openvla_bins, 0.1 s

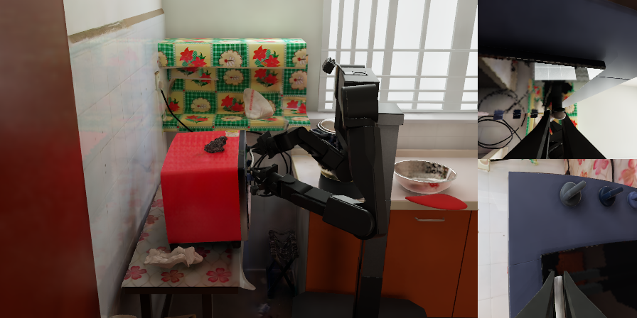R 56 -42 1992, -77 18 62, 40 89 23, 10. L 54 44 1780, -72 -34 61, -2 -86 -51, 12. Camera 949, 0 -94 -34

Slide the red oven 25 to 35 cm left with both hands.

128 128 128 128 128 128 0 128 128 128 127 128 127 0
